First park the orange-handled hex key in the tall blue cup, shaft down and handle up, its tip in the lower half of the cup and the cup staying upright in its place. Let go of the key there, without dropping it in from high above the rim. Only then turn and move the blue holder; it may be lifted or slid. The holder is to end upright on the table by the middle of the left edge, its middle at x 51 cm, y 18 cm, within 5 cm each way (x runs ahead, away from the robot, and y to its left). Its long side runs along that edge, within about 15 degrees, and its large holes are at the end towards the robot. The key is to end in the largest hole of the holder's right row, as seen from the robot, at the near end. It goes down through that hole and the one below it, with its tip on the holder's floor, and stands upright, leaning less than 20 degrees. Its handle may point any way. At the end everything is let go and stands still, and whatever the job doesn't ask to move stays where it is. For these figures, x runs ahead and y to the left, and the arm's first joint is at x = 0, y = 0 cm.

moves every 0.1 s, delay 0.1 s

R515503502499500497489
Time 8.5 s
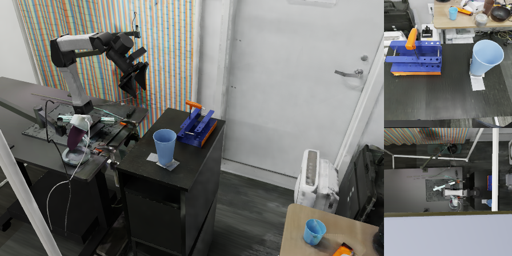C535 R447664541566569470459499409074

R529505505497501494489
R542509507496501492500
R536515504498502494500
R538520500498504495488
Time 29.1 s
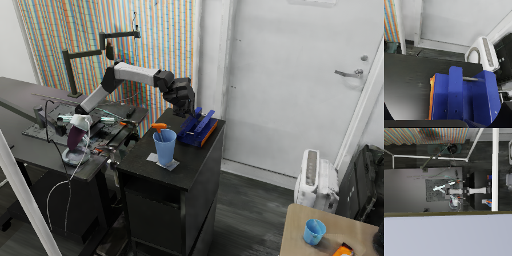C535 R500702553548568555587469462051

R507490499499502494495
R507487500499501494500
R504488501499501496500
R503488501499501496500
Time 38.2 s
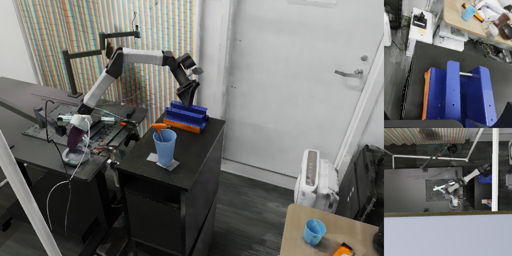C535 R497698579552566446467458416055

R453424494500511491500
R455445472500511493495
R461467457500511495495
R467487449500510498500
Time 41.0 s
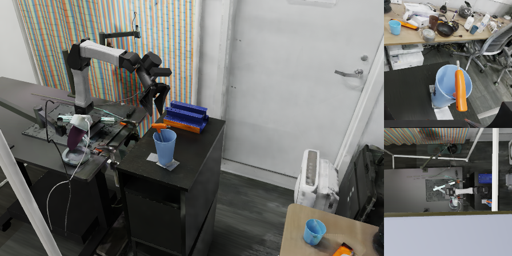C535 R466675516543552426431467436050

R491496496501499498500
R491496495502499498500
R490496494
R491496497
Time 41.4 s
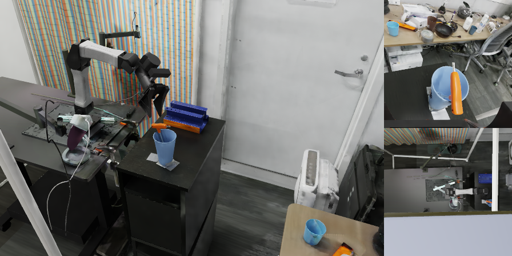C535 R465675513543552426430468436050

R493496500
R494496503
R495496504
R494496504
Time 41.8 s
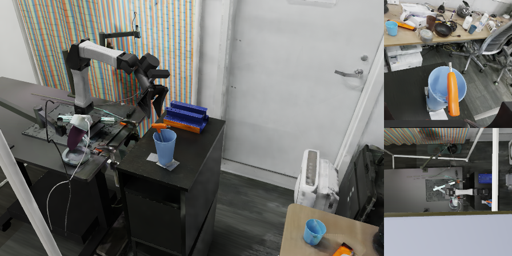C535 R465675512543552426430468436050

R494496504
R494496503
R496498501
R497502500
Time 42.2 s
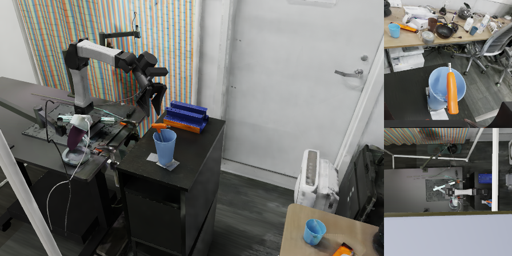C535 R463673513546551427430470435050

R498505500
R499505500
R500503501
R500502500
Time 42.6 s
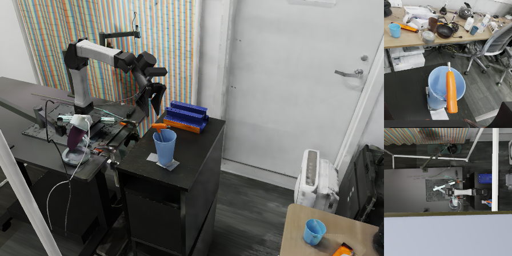C535 R463674513546552427430470435050

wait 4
R503507491500498501493
R507511484500497501493
R507511483501497501500
R511513483501496500496
R514513486501495500494
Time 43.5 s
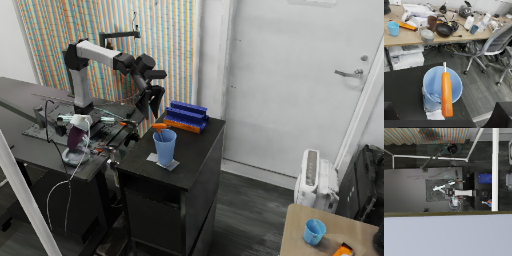C535 R462676509545554429432469434037

R515510486500494499500
R515508487500495499500
R513505490500496498500
R513504492499497498500
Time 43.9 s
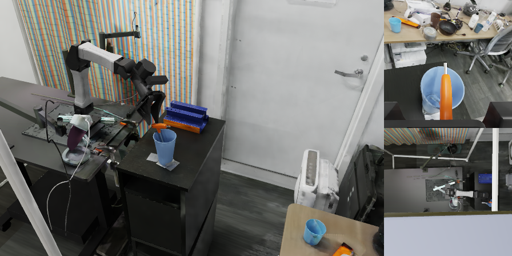C535 R464680506547555431434470431037

R514502492499498498500
R514502490499499497500
R513503489
R512500490499499497500
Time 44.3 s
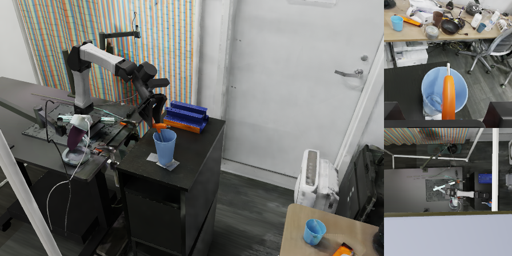C535 R465682504547556432436470430037

R511495492498499497500
R511493494498499496500
R511493494498499496500
R511493494498500496500
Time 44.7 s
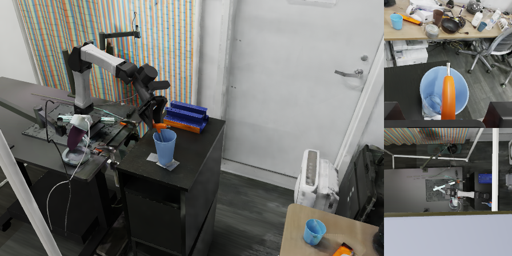C535 R466683504548556432436470430037

R510493495498500497500
R508494495498500497500
R505495497
R502497499
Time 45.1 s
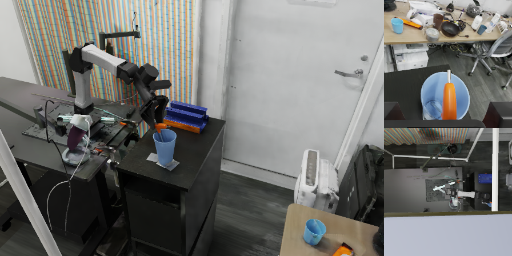C535 R468682502549554432435470430037

hold
hold
hold
hold
R500500500500500500463
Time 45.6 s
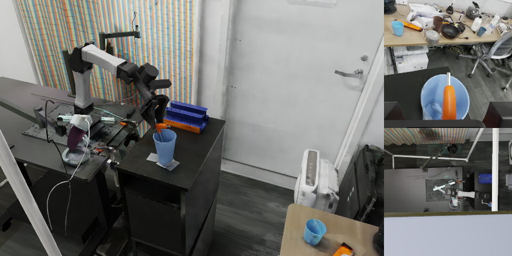C535 R468681502550553431435470430037

R500501500500500500463
R499501500500500500476
R499500500500500500484
R499500500500500500484
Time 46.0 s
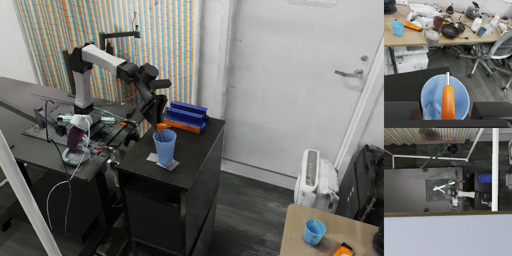C535 R468681502550553431435470430017

R499500500500500500484
R494490501502500503490
R488480501504500506490
R483459506504500506490
R478446511502500505490
R474442518502500504490
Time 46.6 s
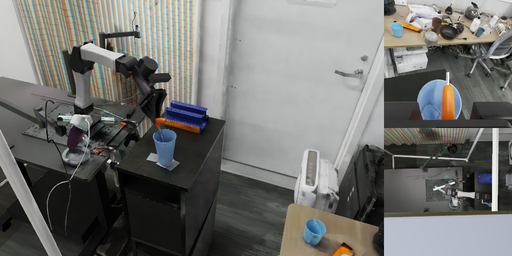C535 R467668502549553431435471430017

R471444521502500505490
R475449532502499505490
R481454539502498504490
R490479548503496506490
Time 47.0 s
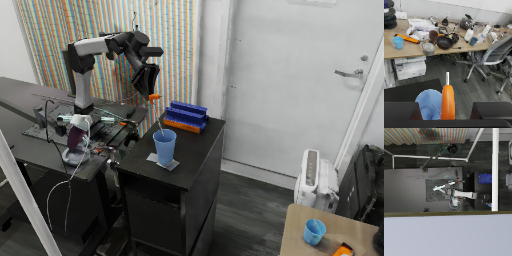C535 R462644507552549430434471431017

R495502552504495508490
R496516551505495510490
R492514535504498508490
R489508534504495507490
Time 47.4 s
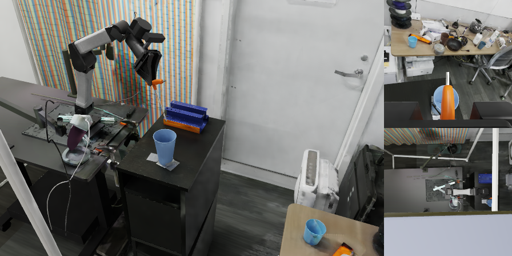C535 R464643521556553436442469424017

R489505537503492506490
R489505542503490507490
R491505549504486507490
R493507552504484507490
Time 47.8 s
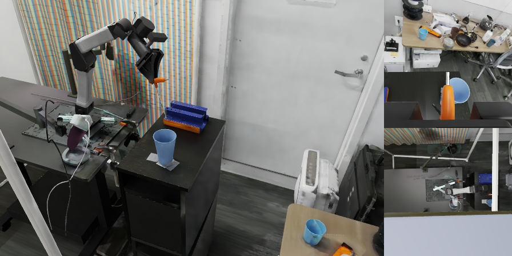C535 R465646533558558443452468418017

R492509549504484507490
R492511549504484508490
R493511547504484508490
R493510542504485508490
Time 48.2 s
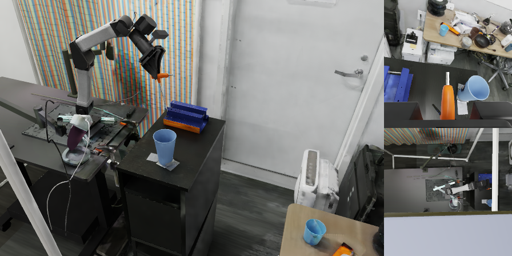C535 R466648548563564455468468411017

R492508529503490506490
R492507524502491506490
R494507522502492505490
R495507522502491505490
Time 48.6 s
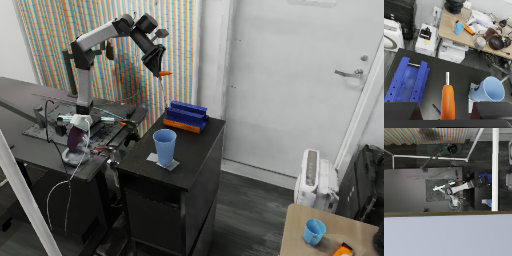C535 R466650555564567463478469407017

R496507521502492505490
R495507518501493505490
R495507515501494505490
R496507515501494504490
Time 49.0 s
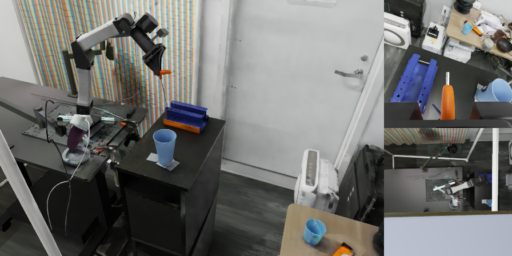C535 R466651560565569468485470406017

R497507514501494504490
R497508514501494505490
R497507512501495504490
R497507509501497504490
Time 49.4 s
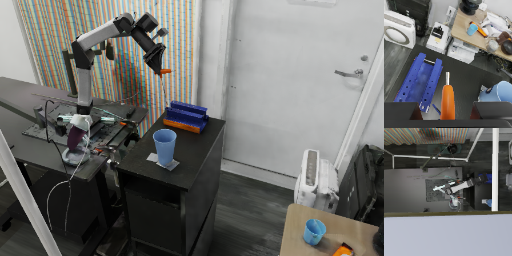C535 R467652563565570471489471405017

R496506507501498504490
R496506506500498504490
R496505506500498503490
R496503506
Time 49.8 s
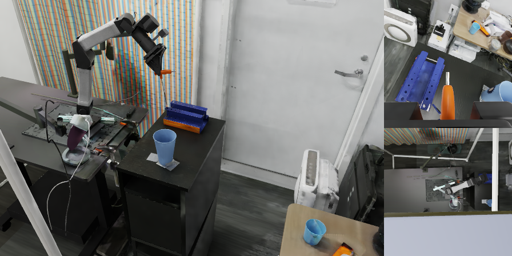C535 R467653563564571472490471405017

R496502504
R497502502
R497501500
R498500500
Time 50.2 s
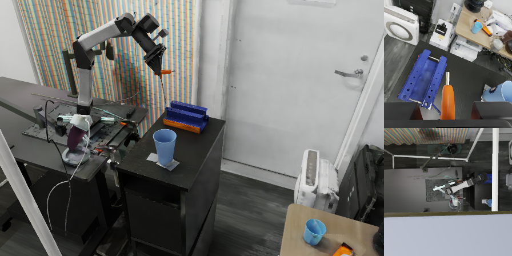C535 R466653564564572472492471405017

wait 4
R501503502501500501490
R503506504
R504508506501500502490
R504508505
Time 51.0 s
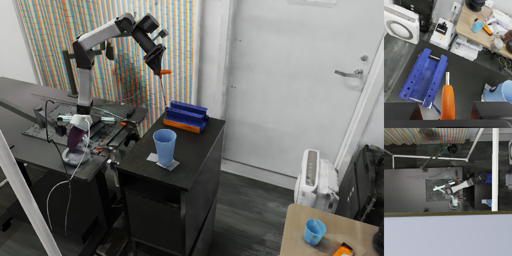C535 R466654565564572473493471405017

R505509505
R506511505501501503490
R507513505502501504490
R507513505502502504490
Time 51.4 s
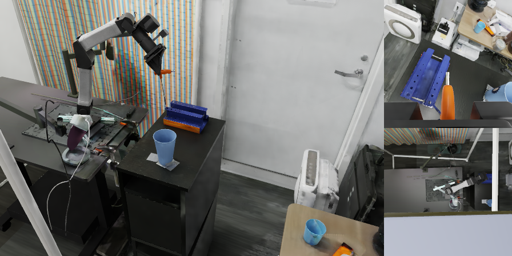C535 R466655567563573474495471405017

R505510503502502502490
R504503502
R503500501
R503500501
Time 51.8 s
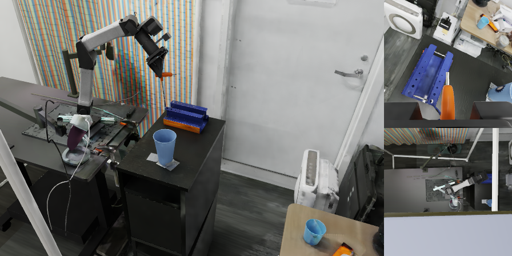C535 R467657567560575474496471404017

R503500501
R503500501
R503500501
R503500500
R503499500
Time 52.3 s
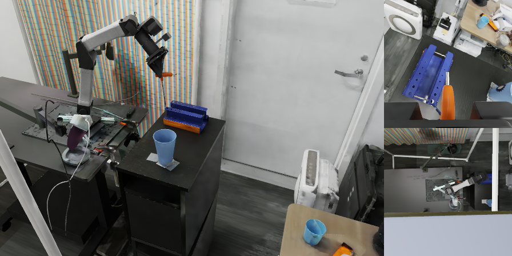C535 R467657568560575474494472404017

R503499500
R502499500
R502500500
hold
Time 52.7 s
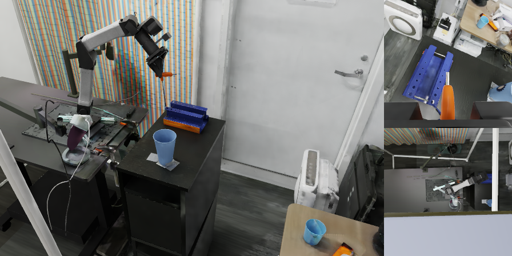C535 R467657568561575474494472404017

hold
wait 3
R502504500
R504507501
R504509501
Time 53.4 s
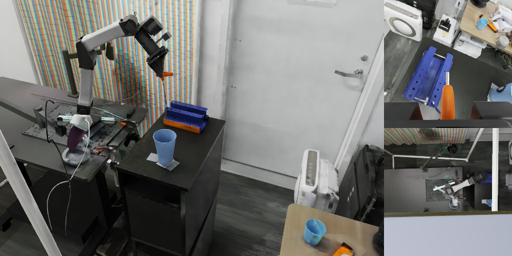C535 R468657568562575474494472404017

R503509501
R502507500
R501506500
R501506500
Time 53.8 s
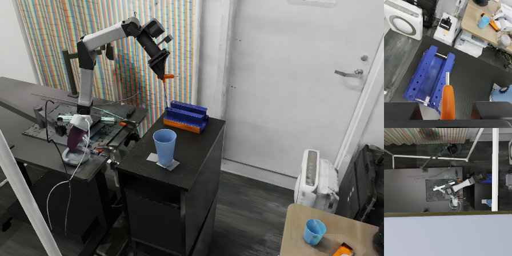C535 R469661568560575475494472404017

R500504500
R499501499
R499499499
R497497499
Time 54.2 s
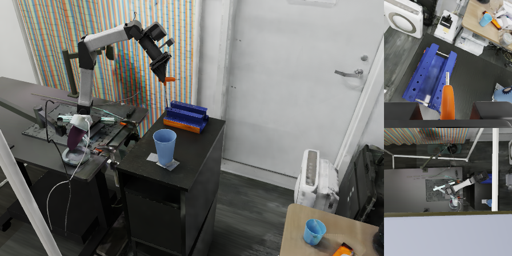C535 R471665568559577475495472404017

R496493499
R495491499
R495491499
R495490499
